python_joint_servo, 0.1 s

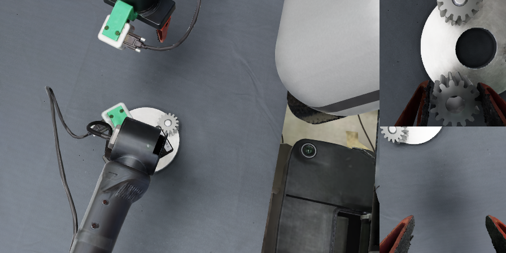R joints 35 141 -57 -8 -87 12, 378 -185 170, 1 4 -100, 95 -30 0, 64. L joints -14 162 -63 39 85 -51, 353 22 54, 17 -18 -97, -74 -68 0, 42. Camera 219 203 831, 7 -32 -95, -98 -20 0
right.servo_j([0.612, 2.453, -0.993, -0.136, -1.527, 0.208])
right.gripper.move(0.064)
left.servo_j([-0.248, 2.825, -1.104, 0.687, 1.482, -0.892])
left.gripper.move(0.042)

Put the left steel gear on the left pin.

left.servo_j([-0.239, 2.814, -1.084, 0.703, 1.489, -0.894])
left.gripper.move(0.030)
